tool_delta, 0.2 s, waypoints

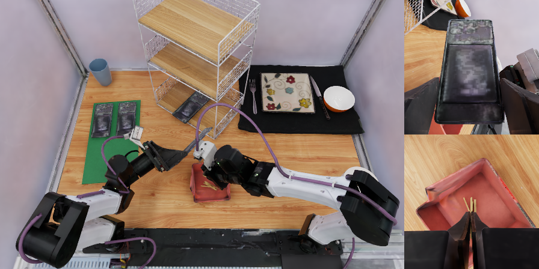R 2 871 353, -64 66 39, 53 1 85, 2. L -89 797 404, 78 -4 63, 32 -83 -45, 75. Camera 971, -2 86 51, 100 2 0

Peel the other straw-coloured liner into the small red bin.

R500500500500500500514 L500496500501499508460
